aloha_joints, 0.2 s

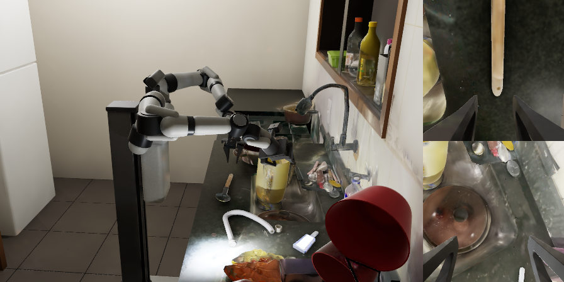R joints -70 78 -55 -106 39 20 -45, 556 -250 200, 51 44 -74, 85 -38 36, 70. L joints -85 45 -76 -128 36 60 -49, 363 18 87, -6 -17 -98, -99 10 4, 35. Torso joints 589. Base. Camera 424 -1651 785, -9 94 -34, 100 9 0
[-1.486, 0.793, -1.333, -2.228, 0.628, 1.045, -0.859, 0.39, -1.222, 1.354, -0.964, -1.858, 0.679, 0.346, -0.777, 0.78, 0.589, 0.000, 0.000, 0.000]

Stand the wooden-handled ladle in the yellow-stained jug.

[-1.477, 0.779, -1.337, -2.233, 0.640, 1.071, -0.827, 0.39, -1.222, 1.354, -0.964, -1.858, 0.679, 0.346, -0.777, 0.78, 0.589, 0.000, 0.000, 0.000]
